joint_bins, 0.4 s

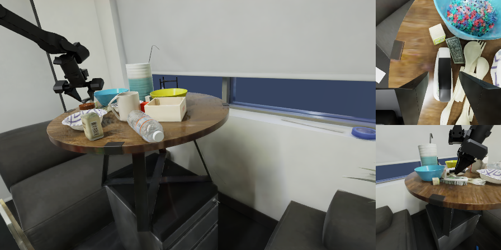R joints 24 123 98 -40 -8 -17, 456 231 64, 32 30 -90, 68 -74 0, 49. Camera 76 -619 230, 74 56 -36, 59 -81 -5

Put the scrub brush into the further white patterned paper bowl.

128 128 127 128 129 129 140
